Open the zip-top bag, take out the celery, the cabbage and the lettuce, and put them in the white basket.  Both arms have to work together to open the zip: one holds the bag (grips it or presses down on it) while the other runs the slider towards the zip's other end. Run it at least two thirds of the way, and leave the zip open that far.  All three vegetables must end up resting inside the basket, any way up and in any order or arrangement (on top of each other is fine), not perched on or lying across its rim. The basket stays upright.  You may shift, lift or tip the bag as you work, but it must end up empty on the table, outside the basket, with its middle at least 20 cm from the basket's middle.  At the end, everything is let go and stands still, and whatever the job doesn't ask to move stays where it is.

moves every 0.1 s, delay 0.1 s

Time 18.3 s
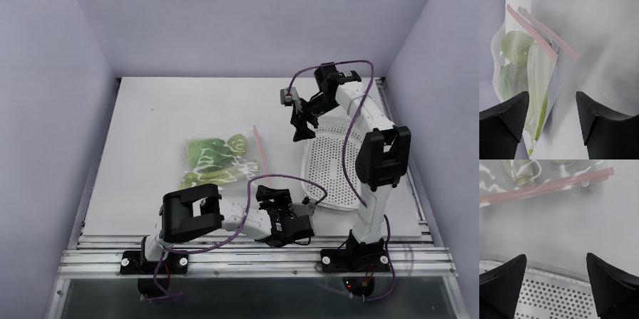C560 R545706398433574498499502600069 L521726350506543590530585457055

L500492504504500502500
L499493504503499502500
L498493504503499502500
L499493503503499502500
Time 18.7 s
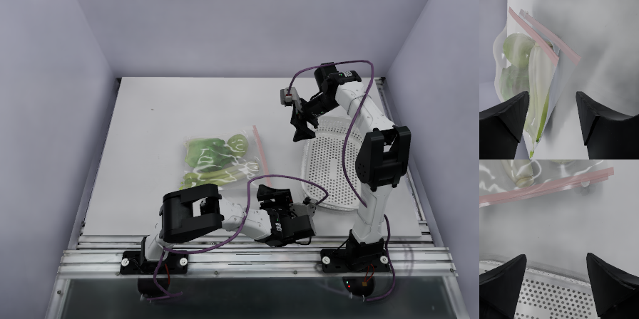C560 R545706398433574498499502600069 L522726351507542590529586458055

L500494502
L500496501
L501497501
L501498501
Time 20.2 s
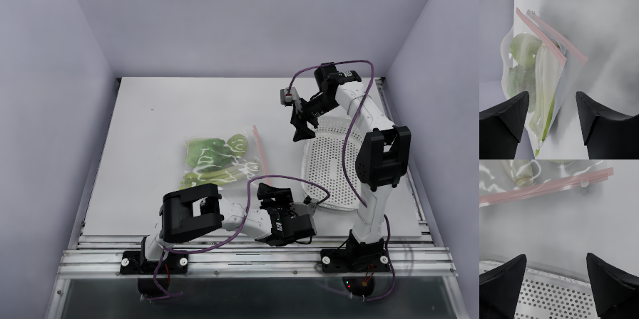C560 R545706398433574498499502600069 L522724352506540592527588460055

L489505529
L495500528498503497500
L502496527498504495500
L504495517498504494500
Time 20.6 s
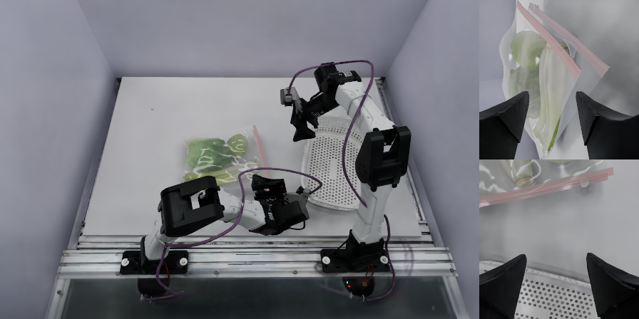C560 R545706398433574498499502600069 L517726361501539592525589462055

L505496509498504494500
L505486504501505495500
L504476504503505495500
L501462505505504494500
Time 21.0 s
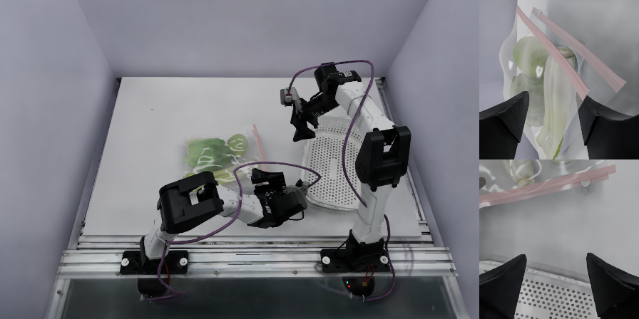C560 R545706398433574498499502600069 L517726366502539592524589462055

L499449506506502493500
L494436505506500492500
L488428505505498492500
L479425503504495490500
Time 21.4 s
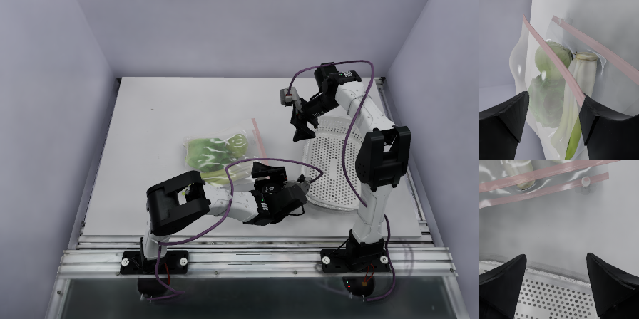C560 R545706398433574498499502600069 L517714367505535594526590465055

L474423502503493487500
L465429499501491482500
L459436498499490478500
L452444497496489475500
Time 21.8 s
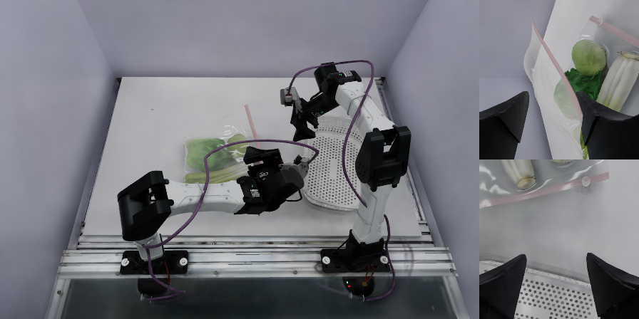C560 R545706398433574498499502600069 L511692368504531595539587470055

L449449497494489474500
L446455496492490472500
L446461494490492472500
L450471493490494474500
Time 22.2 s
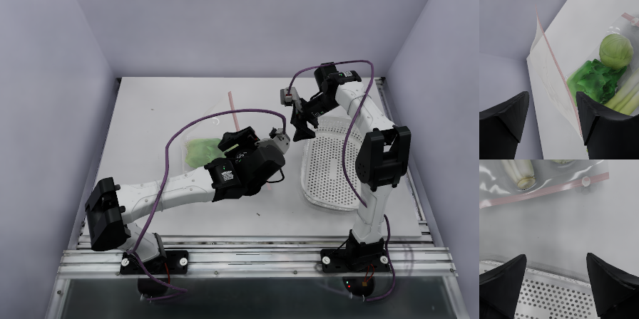C560 R545706398433574498499502600069 L495674368498533594562575475055

L455479492490495476500
L463486491491497479500
L465491491491497480500
L466492491491498480500
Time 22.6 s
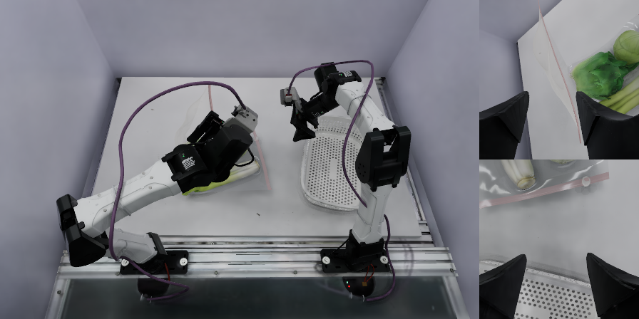C560 R545706398433574498499502600069 L479665368496539592577559478055

L467491492492498480500
L479493493494500483500
L485495493495501484500
L491498494496502486500
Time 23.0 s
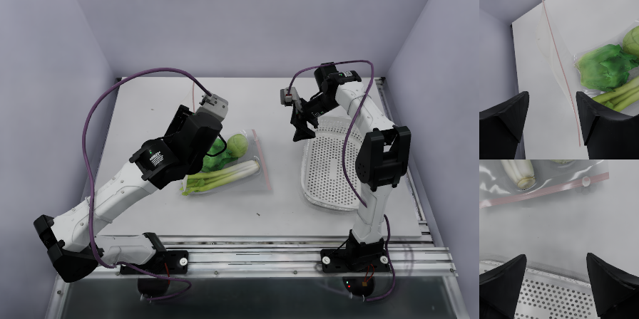C560 R545706398433574498499502600069 L467662367495544590586547482055

L491499495496502487500
L490497495497501487500
L494496495498502488500
L497496495499502488500
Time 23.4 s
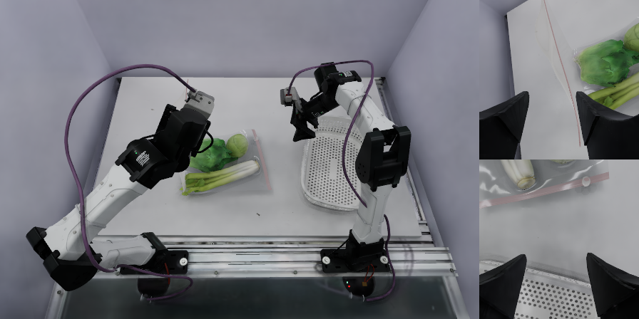C560 R545706398433574498499502600069 L461662366496548588590541482055

L500496496499503489500
L500496496500502489500
L499495497500502490500
L500495497500502490500
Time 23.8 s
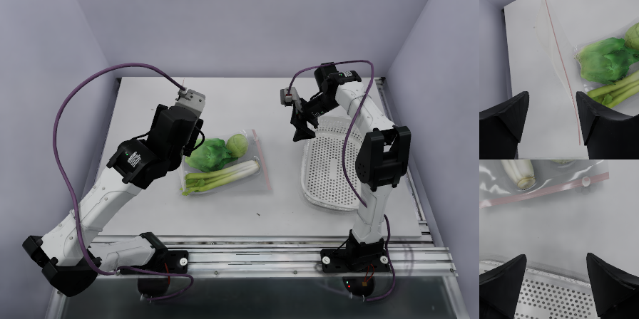C560 R545706398433574498499502600069 L458662366496549587592537483055

L503495498500503491500
L506495498501503492500
L508495498501504492500
L508495498502504493500
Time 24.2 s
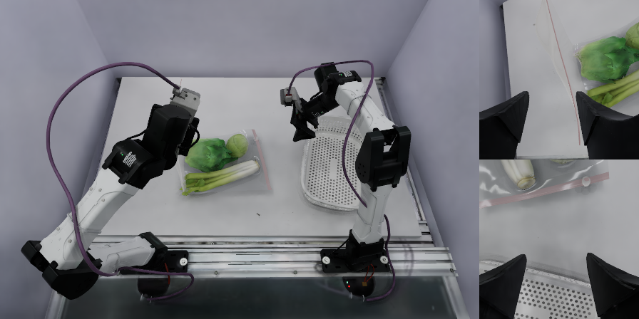C560 R545706398433574498499502600069 L456662366496550586592535484055

L508495498502503493500
L506495499502503494500
L505496500501502495500
L505498502501501497500
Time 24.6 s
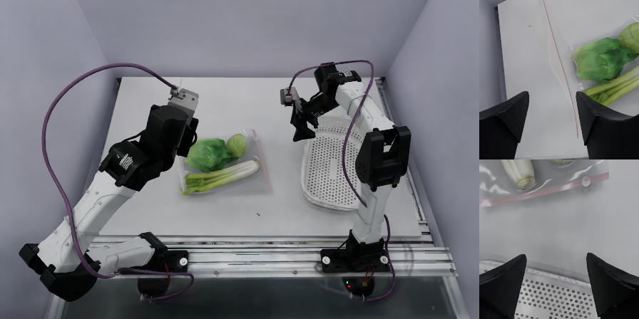C560 R545706398433574498499502600069 L457661364501550587593531482055

L503498503
L502498503
L501498503
L501499502
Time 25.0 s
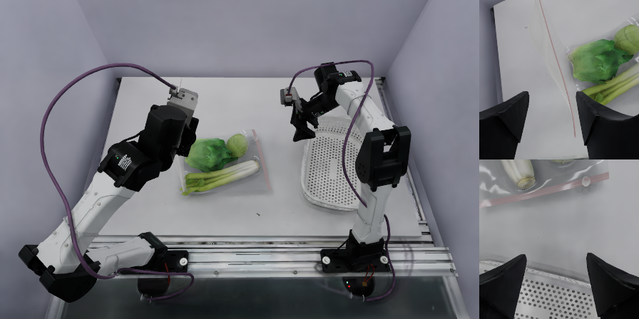C560 R545706398433574498499502600069 L458661365502550587594529481055

hold
hold
hold
hold
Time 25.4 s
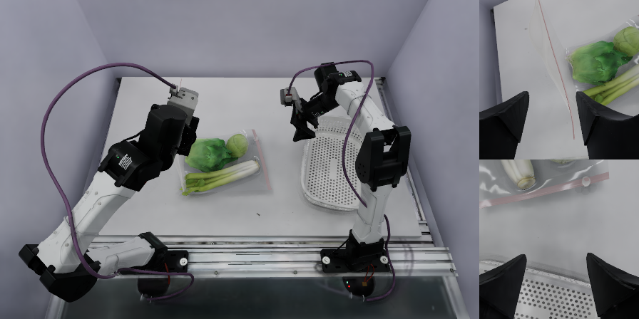C560 R545706398433574498499502600069 L459660365502549587594528481055

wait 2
R488504493501496499500 L500488497505500500500
R475509486501492497500 L502476495509499500500
R470512483501491497500 L502471494511499500500
R463515478501489496500 L503463492514499500500
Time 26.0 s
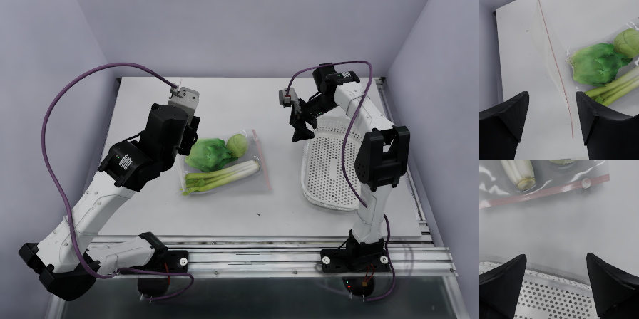C560 R542707397434575497497501600069 L460658365503547588594529482055

R463516477501488495500 L500462491515498500500
R470513482502491495495 L498466492513498501500
R468513481502490495500 L493470496512498500500
R467517480501490494500 L488474500510497500500
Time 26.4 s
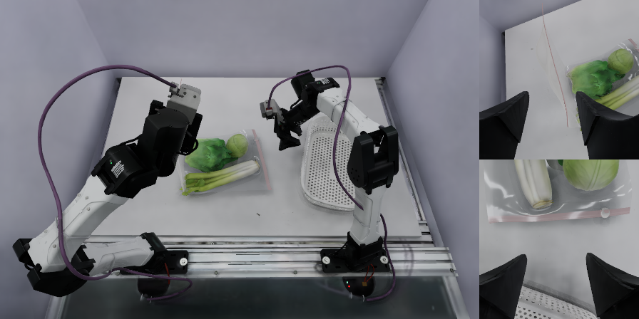C560 R531710391437577490484500599067 L462648363505535594594529484055

R471517481500491494500 L488479502508498500500
R468521480500491493500 L484484508505499499500
R467524480499490493500 L480488513502500497500
R471526483499492493500 L482493514501502497500
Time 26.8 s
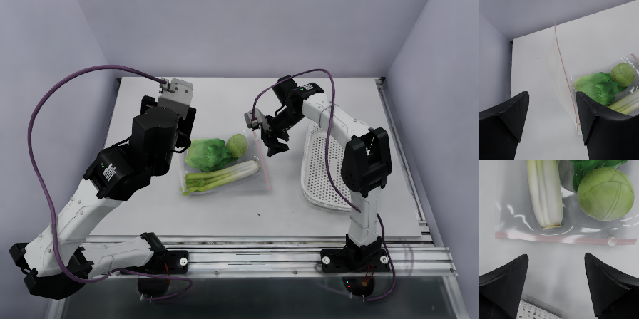C560 R521712385441579485473498596065 L458643364502528596596528490055

R471525483499491493500 L488495513500505496500
R473520487500493494500 L495496511500509496500
R475516490501493495500 L497497510499509496500
R476513492501494496500 L498496509499508497500
